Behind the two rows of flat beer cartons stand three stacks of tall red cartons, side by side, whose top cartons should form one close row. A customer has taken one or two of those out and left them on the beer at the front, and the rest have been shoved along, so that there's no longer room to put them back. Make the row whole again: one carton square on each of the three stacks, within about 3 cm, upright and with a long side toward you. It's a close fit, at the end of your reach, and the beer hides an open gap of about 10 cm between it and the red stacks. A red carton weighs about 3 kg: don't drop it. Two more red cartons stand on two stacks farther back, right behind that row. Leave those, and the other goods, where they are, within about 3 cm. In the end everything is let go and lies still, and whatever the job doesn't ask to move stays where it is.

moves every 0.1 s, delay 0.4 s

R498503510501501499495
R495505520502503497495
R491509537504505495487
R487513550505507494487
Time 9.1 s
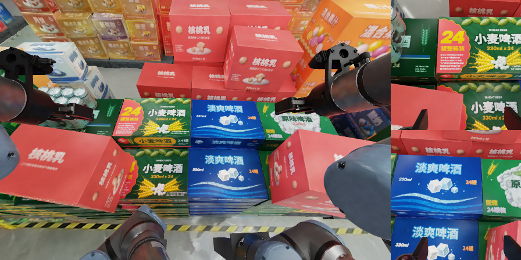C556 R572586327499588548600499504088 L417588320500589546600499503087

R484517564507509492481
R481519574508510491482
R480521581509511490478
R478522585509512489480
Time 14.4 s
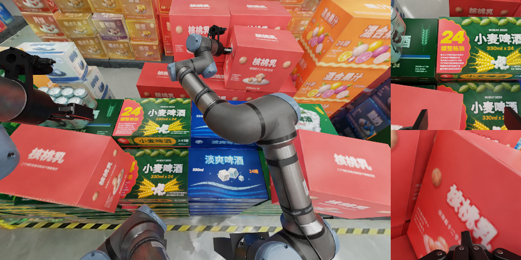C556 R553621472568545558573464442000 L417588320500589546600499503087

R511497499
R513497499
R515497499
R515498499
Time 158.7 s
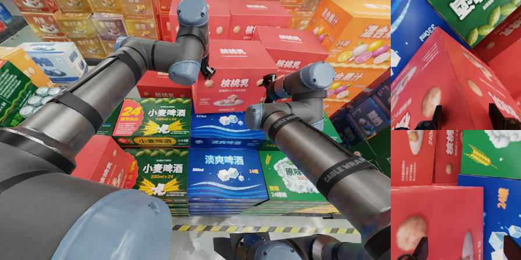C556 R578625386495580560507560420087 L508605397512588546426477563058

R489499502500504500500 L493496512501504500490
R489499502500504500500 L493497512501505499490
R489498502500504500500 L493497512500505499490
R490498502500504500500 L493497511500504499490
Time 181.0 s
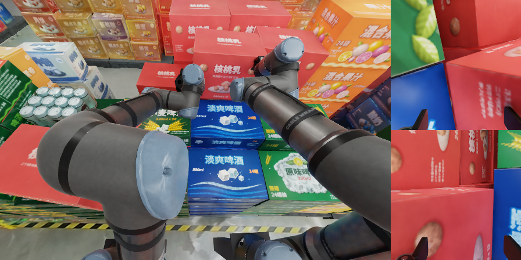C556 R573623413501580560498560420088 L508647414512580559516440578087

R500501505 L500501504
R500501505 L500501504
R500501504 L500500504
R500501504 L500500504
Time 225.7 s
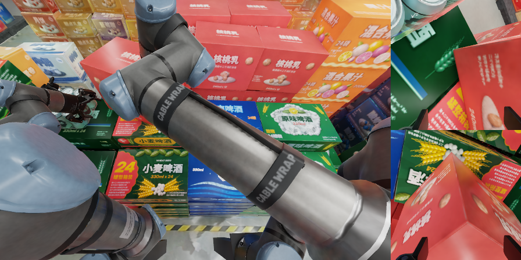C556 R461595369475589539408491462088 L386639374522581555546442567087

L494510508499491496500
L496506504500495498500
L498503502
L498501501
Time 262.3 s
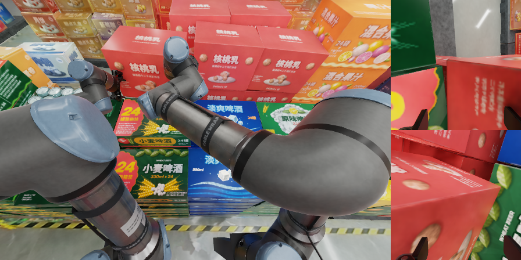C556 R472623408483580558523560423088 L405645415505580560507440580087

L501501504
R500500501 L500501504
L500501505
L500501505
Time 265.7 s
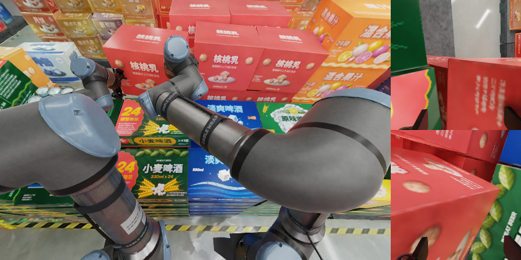C556 R472623409483580558523560423088 L405645419505580560507440580087

L501501504
L501501505
L500501505
R500500501 L500501505
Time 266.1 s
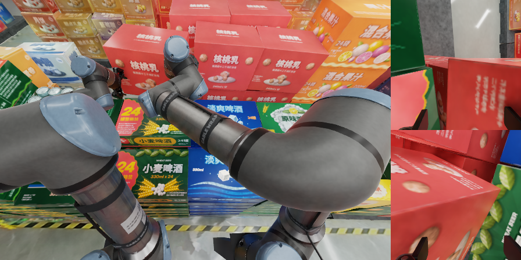C556 R472623410483580558523560423088 L405645420505580560507440580087

R500500502 L500501504
R500500503 L501501504
R500500503 L501501504
R500500504 L501501504
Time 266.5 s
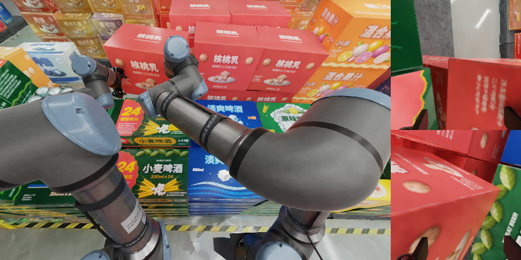C556 R472623410483580558523560423088 L405645421505580560507440580087

R500500504 L501501504
R500500504 L501501504
R500501504 L501500505
R501501504 L500500505
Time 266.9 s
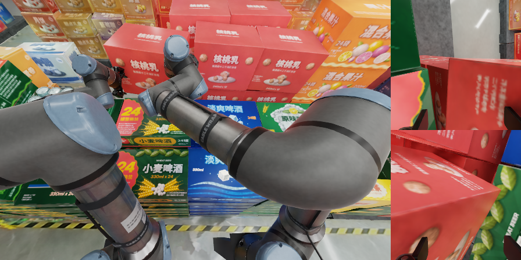C556 R472623411483580558523560423088 L405645422505580560507440580087

R501501505 L500500505
R501501505 L500500505
R501500505 L500500504
R501500505 L501500504
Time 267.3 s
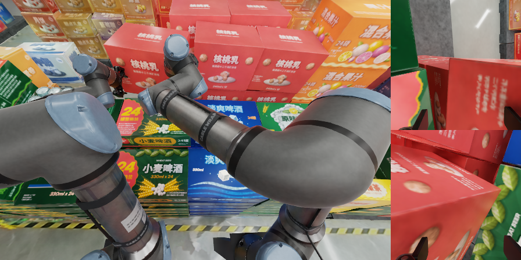C556 R472623411483580557523560423088 L405645423505580560507440580087

R501500505 L501500504
R501500505 L501500504
R501501505 L500500504
R501501504 L500500505
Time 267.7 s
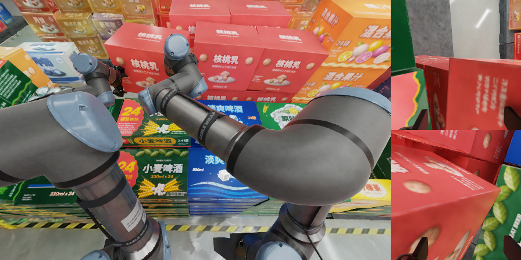C556 R472623412483580557523560423088 L405645424505580560507440580087

R501501504 L500500505
R501501504 L500500505
R501500505 L500500505
R501500505 L500501504
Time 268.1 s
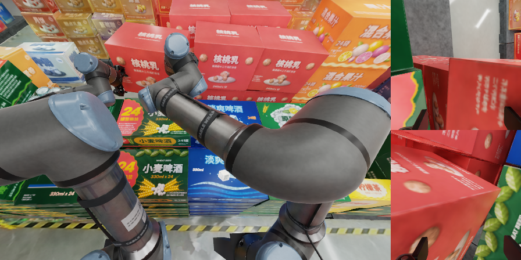C556 R472623414483580557523560423088 L405645425505580560507440580087

R501500505 L500501504
R501500505 L501500504
R500501505 L501500504
R500501505 L501500504
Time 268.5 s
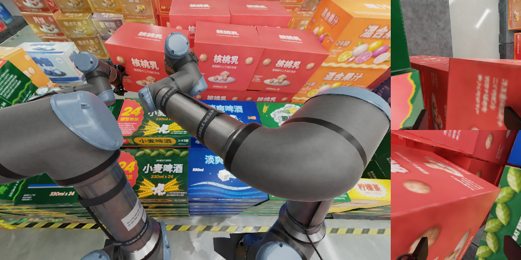C556 R472623414483580557523560423088 L405645427505580560507440580087

R500501505 L501500504
R501500504 L501500505
R501500504 L501500505
R501500504 L501499504
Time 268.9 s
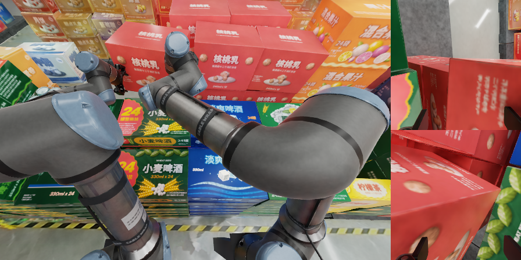C556 R472623416483580557523560423088 L405645427505580560507440580087

R501500503 L501500503
R501500502
hold
hold
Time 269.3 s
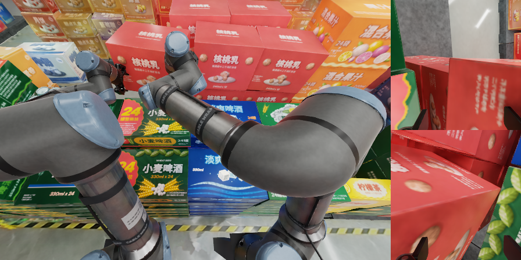C556 R472623416483580557523560423087 L405645428505580560507440580087

hold
R501501501
R501501502 L501500502
R501501503 L501500503
R501501504 L502500504
R501501505 L502500504
R501501505 L502500504
R501501505 L502501504
R501501505 L502501504
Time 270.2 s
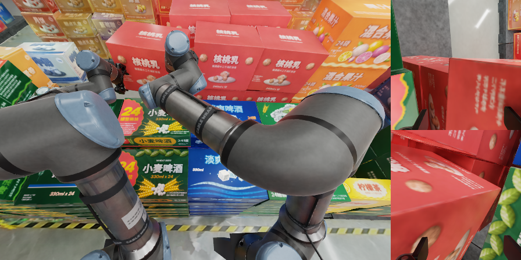C556 R472623417483580558523560423088 L405645429505580560507440580087

R501501504 L502501505
R502501504 L502500505
R502501504 L502500505
R502500505 L502501504
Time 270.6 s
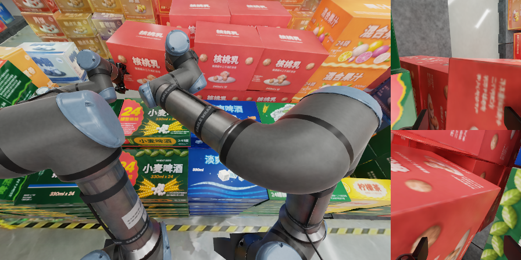C556 R472623418483580558523560423088 L406645430505580560507440580087

R502500505 L502501504
R502500505 L502501504
R502501505 L502501504
R502501505 L502501504
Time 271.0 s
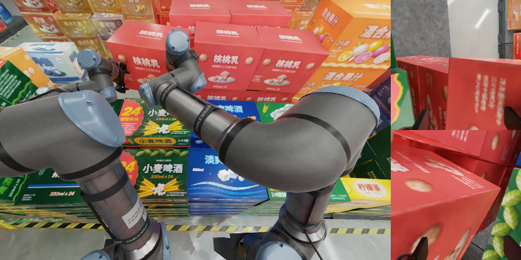C556 R472623419483580558523560423088 L406645431504580560507440580087

R502501505 L502500504
R502501504 L502500505
R502501504 L502500505
R502501504 L502501505
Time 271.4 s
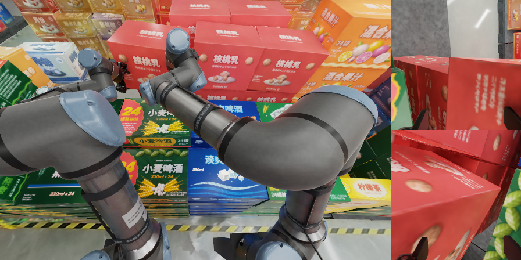C556 R473622420483580558523560423088 L406645432505580560507440580087

R502501505 L502501504
R503501505 L502501504
R503501505 L502501504
R503501505 L502501504
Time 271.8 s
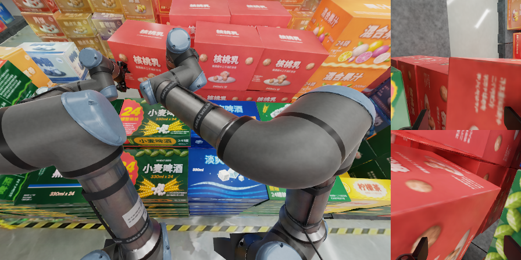C556 R473623421483580558523560423088 L406645433505580560507440580087

R502501505 L502501504
R502501505 L502500505
R502501504 L502501505
R502502504 L502501504
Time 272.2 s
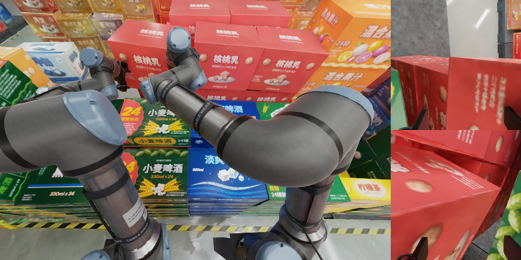C556 R473622422482580558523560423088 L407645434505580560507440580087

R502501504 L502501504
R503501505 L502501504
R503501505 L502501504
R503501505 L502501504
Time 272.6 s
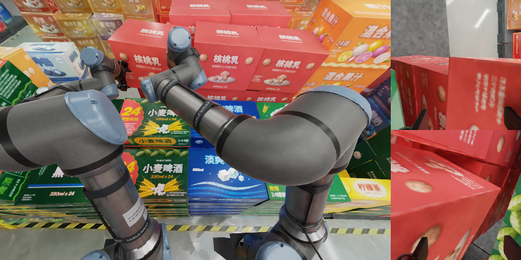C556 R473622423483580558523560423088 L407645435505580560507440580087

R503501505 L502501505
R502501505 L502500505
R502501505 L502500505
R502501505 L502501504
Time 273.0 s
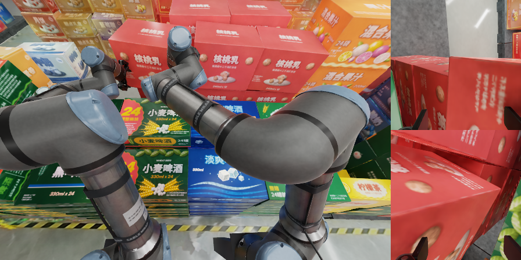C556 R474622424482580558523560423088 L407645436505580560507440580087

R503502504 L502501503
R503502504 L503501502
R503502504 L503501502
R504502505 L503501502
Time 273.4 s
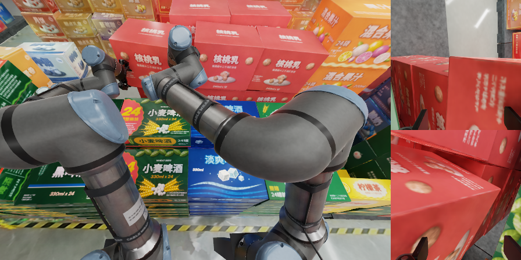C556 R474622425483580558523560423088 L408645437505580560507440580087

R504501505 L503500501
R504501505 L503500501
R504501505 L502500501
R504501505 L502500501
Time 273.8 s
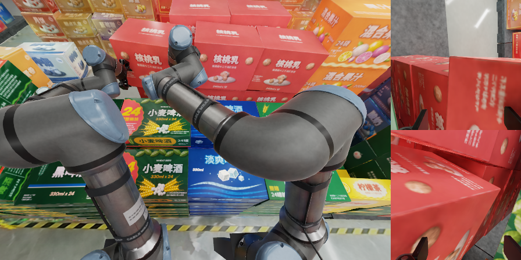C556 R474622426482580558523560423088 L408645438505580560507440580087

R503501504
R502501503
R502501502
R502501501
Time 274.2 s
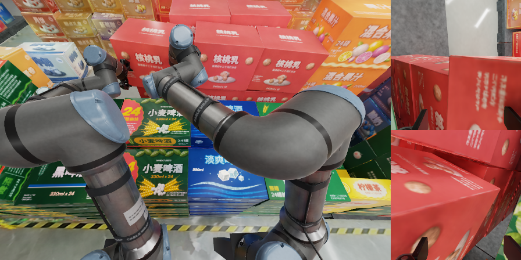C556 R475622427482580557523560423088 L409645438505580560507440580087

R501501501
R501501501
R501501501
R501501501
